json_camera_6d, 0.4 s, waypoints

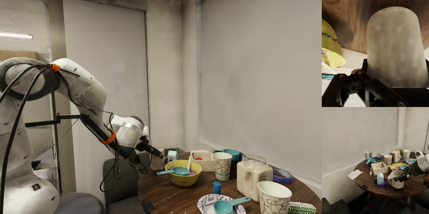R -16 270 876, 63 61 48, -59 -3 81, 79. Camera 406, -2 -100 -6
{"arm": {"position": [-0.016, 0.270, 0.876], "rotation": [-0.503, 0.795, -0.339, -0.589, -0.027, 0.808], "gripper": 0.079}}

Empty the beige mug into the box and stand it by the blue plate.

{"arm": {"position": [-0.011, 0.280, 0.881], "rotation": [-0.501, 0.797, -0.337, -0.582, -0.022, 0.813], "gripper": 0.039}}
